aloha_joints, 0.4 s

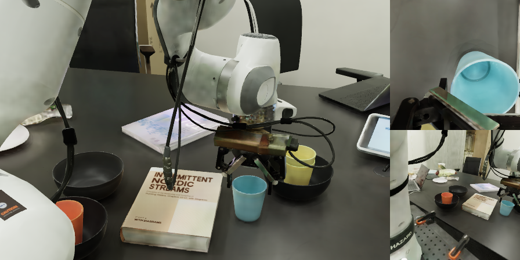R joints -9 34 0 -110 -1 145 -15, 615 -97 73, 0 0 -100, -11 99 0, 87. Camera -198 -314 621, 83 35 -43, 39 -92 0
[-0.162, 0.601, 0.001, -1.921, -0.014, 2.537, -0.264, 1.00]

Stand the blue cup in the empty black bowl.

[-0.162, 0.603, 0.001, -1.921, -0.015, 2.538, -0.264, 0.54]
